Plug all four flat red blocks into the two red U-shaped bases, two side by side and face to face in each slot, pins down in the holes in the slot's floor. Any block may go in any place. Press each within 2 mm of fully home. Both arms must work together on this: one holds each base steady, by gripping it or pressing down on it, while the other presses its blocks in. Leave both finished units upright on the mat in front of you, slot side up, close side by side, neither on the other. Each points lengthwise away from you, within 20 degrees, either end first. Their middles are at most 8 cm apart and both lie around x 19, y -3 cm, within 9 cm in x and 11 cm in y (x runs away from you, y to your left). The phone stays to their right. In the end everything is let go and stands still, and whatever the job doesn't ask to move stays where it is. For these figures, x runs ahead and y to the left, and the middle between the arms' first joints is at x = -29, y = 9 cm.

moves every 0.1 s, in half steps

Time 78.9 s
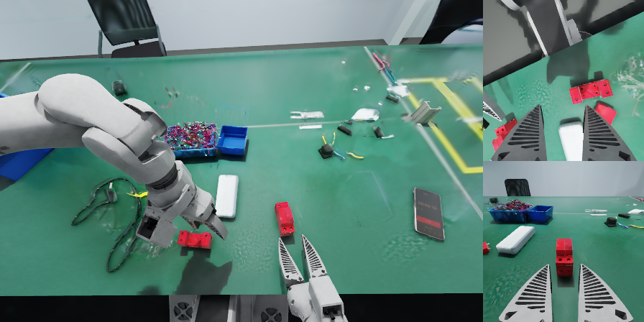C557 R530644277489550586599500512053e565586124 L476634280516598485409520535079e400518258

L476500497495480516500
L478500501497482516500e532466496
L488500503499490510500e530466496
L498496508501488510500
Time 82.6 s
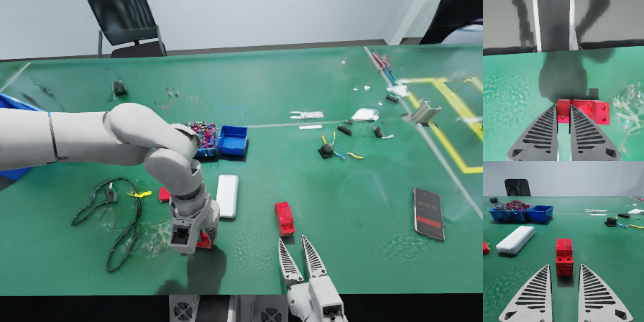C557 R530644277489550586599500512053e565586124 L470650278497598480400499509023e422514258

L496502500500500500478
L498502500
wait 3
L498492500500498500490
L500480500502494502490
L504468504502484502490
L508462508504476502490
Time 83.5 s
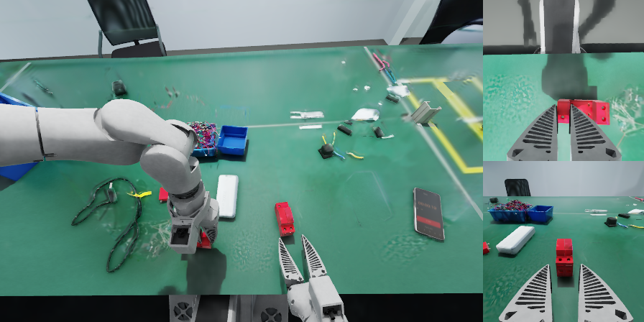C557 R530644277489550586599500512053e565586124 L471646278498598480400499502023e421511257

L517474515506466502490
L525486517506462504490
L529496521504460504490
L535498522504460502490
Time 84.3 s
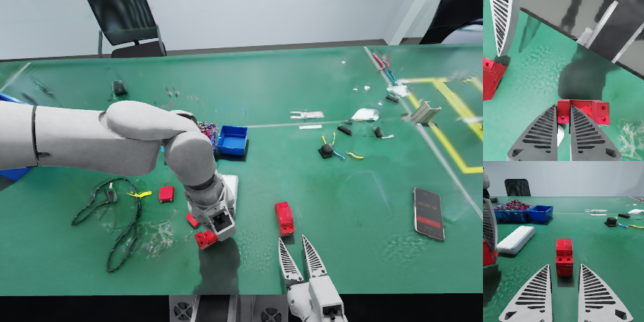C557 R530644277489550586599500512053e565586124 L484644286505599486414497449023e425507255

L543498522504460500490
L539500522504458500490
L541500522502458498490e512512501
L539500522502460498490e512516503
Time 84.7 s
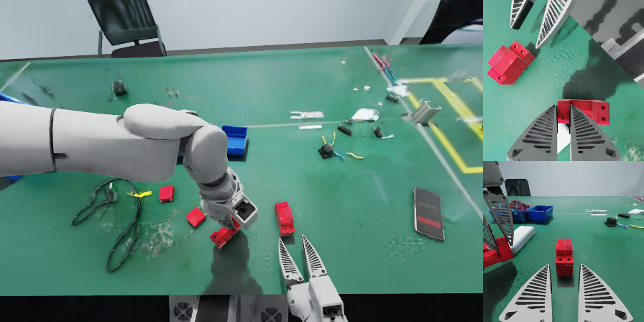C557 R530644277489550586599500512053e565586124 L492643290509599490432499427023e428508255

L539502522500458498490
L539502522500458500490
L539500522500460498490
L541500520500460498490
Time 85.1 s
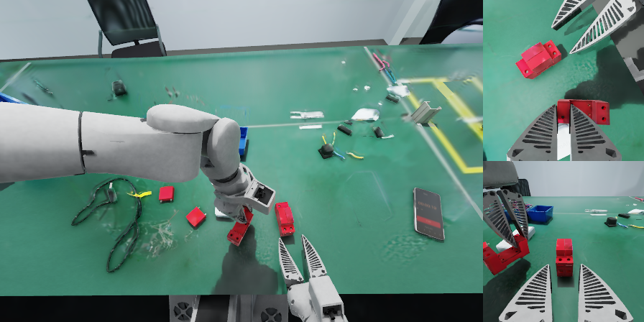C557 R530644277489550586599500512053e565586124 L500643294513599494455500411023e432511255

L539502520500460498490
L539502518500460496490e518528503
L523502511500476498490e506520504
L514506507498474498490
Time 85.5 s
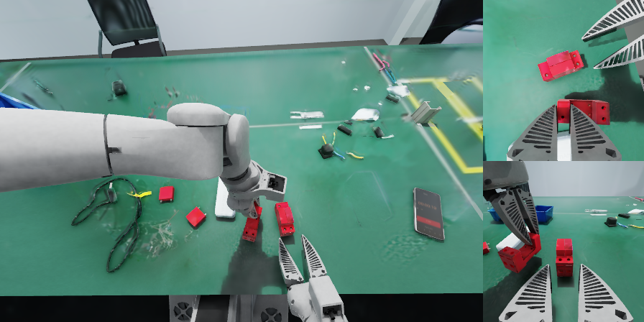C557 R530644277489550586599500512053e565586124 L506643298516599497477501403023e435515255

L523504511498468496490
L516504507498476498490
L510510503498480498490
L510512501498478496490
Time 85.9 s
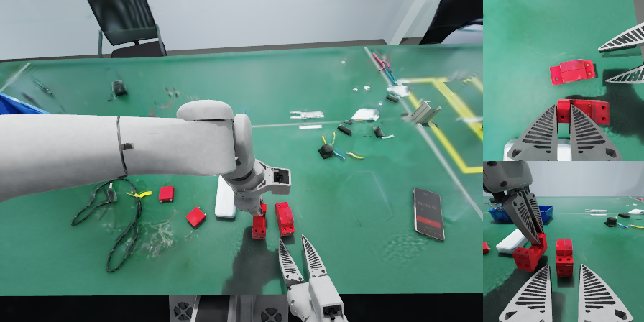C557 R530644277489550586599500512053e565586124 L510645299518598500493501400023e437518255

L506514500498478498490
L504512500498482498490
L504508500498490498490
L502508498498490498490
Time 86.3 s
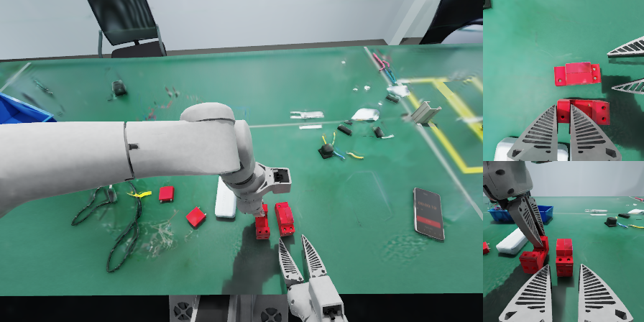C557 R530644277489550586599500512053e565586124 L511647300519598501503500400023e436520256

L502508500498486498490
L500510500498484498490
L500508500498488498490
L498504498498494500490
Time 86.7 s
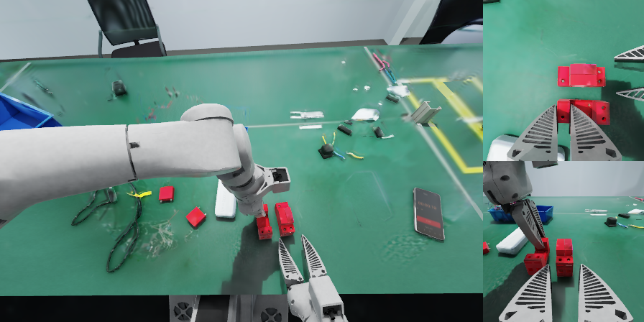C557 R530644277489550586599500512053e565586124 L511648300520598502511500401023e436522257

hold
hold
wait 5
L502502500
L502504500
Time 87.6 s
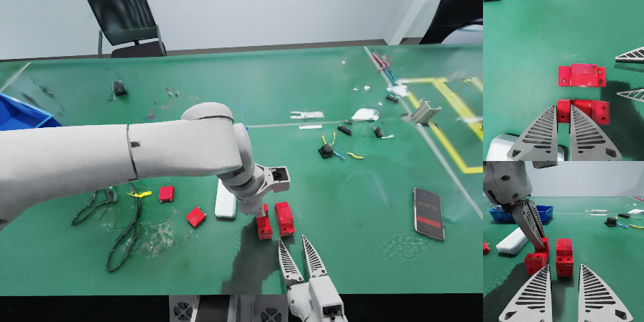C557 R530644277489550586599500512053e565586124 L511648300520598502512499401023e436523257

L500506498
L500508500
L500506500500500498533
L500504502500500498533
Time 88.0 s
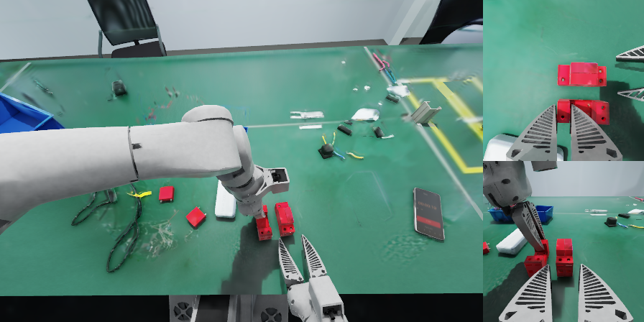C557 R530644277489550586599500512053e565586124 L510650300520598501513499401038e436523257

L502502502500502500528
L504500500500502500505
hold
L500500504
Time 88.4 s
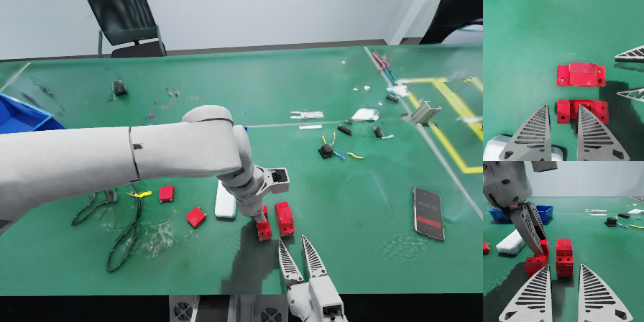C557 R530644277489550586599500512053e565586124 L511650299520598501512498401053e436523257

hold
hold
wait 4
L498488500500498500500
L494478500500496500500
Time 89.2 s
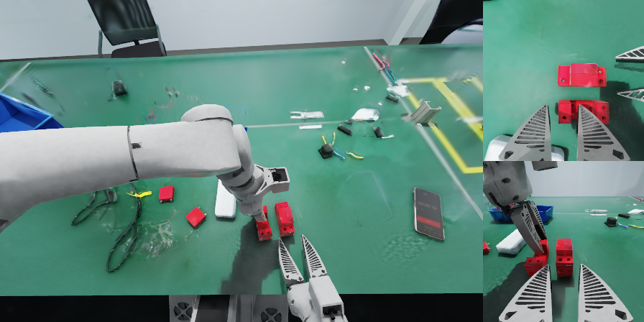C557 R530644277489550586599500512053e565586124 L511648300521598502512499401053e435523257

L480462501500484502500
L468452504502476504500
L444462511502468504526
L431476514502462504526
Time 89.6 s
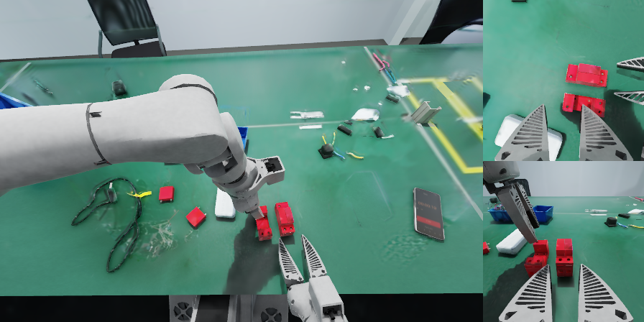C557 R530644277489550586599500512053e565586124 L505640302519598507530501405071e428519258

L417494514500462504514e442490509
L415504513500466504500e448482503
L443492525504476502500
L445494523504476500500
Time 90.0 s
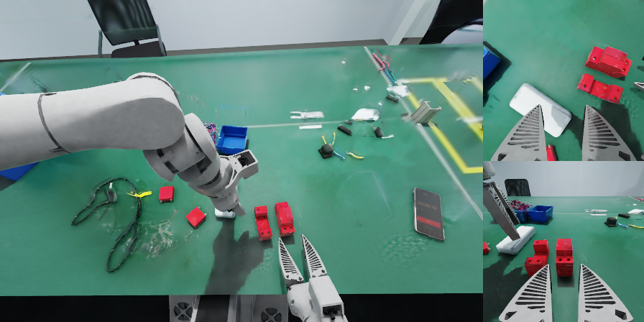C557 R530644277489550586599500512053e565586124 L491640304515598512549503413078e418518259

L435498517504470500500
L443498515504476500500e458484496
L445498517504476500500e458484494
L439492521506470498500
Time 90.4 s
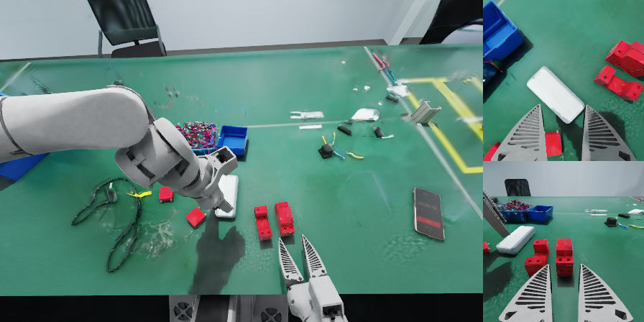C557 R530644277489550586599500512053e565586124 L479640307512598517565505424078e408516259

L445496517504476498500
L445498515504476498500
L435498515504470498500
L445498515504476498500
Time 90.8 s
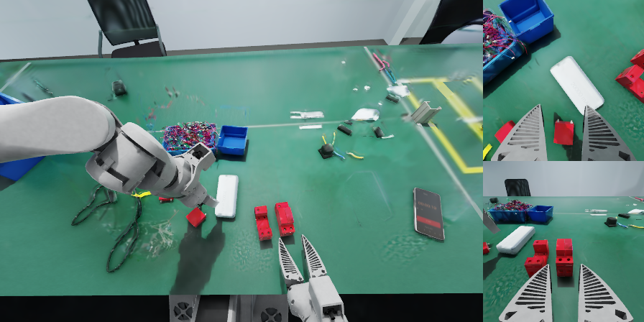C557 R530644277489550586599500512053e565586124 L467640310509597522577507437078e398516257

L445498515504476498500
L437500515504470498500
L445498513504474498500
L445498513504474496500
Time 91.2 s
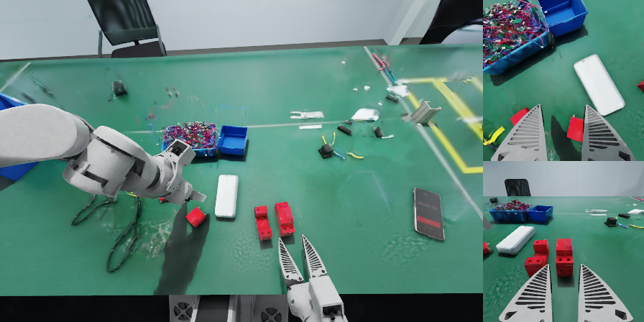C557 R530644277489550586599500512053e565586124 L456640313506596527587508451078e389516255

L435498513506472496500e457484478
L445500513504476496500e471478481
L451488519508476494500
L441492519508472494500
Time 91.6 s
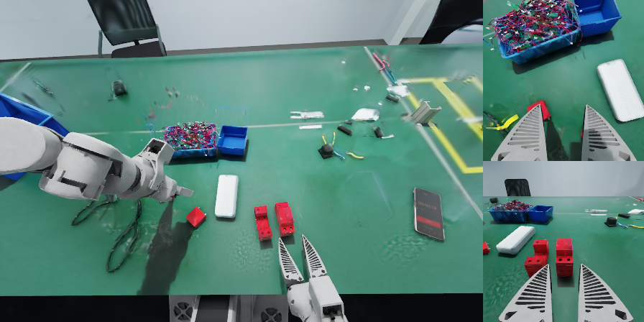C557 R530644277489550586599500512053e565586124 L444640316504595531594507468078e382514251

L445498513506476496500
L452502511506476496500e477490483
L456506508506474494500e483488485
L467498516506476494500
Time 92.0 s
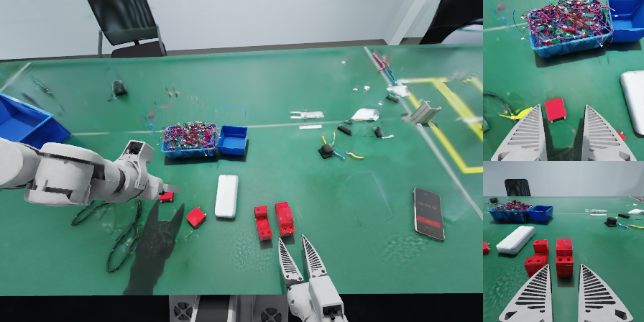C557 R530644277489550586599500512053e565586124 L434641318501593536599505485078e376513248

L482498509504486496500
L486508503504486496500
L486516501504484496500e504492500
L484518501504484496500e510488501
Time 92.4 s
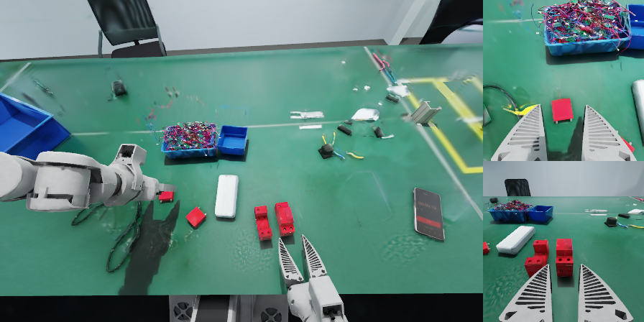C557 R530644277489550586599500512053e565586124 L430644318499593538600503496078e375513247

L496502508506488496500
L498502506504490496500
L496506500500494498500
L494510496500492498500e516486505
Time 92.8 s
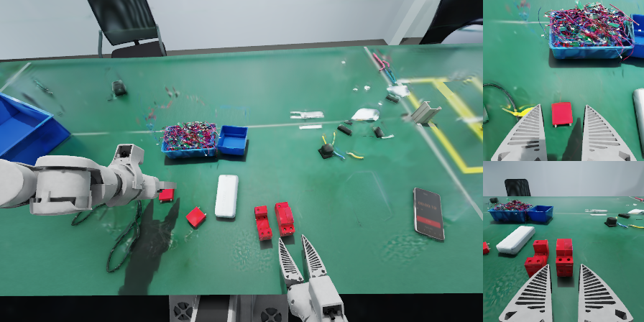C557 R530644277489550586599500512053e565586124 L429645319498592540600501502078e376513247

L496512496502488498500e520484507
L504502508506488496500
L504506502504490496500
L500508496e512494505
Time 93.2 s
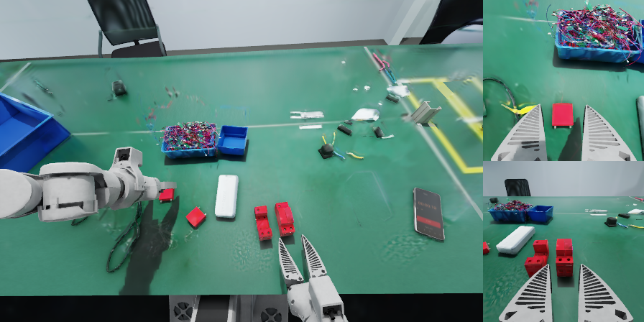C557 R530644277489550586599500512053e565586124 L429646319497591542600499509078e378511248

L498506496e512490503
L504496504
L504498502
hold
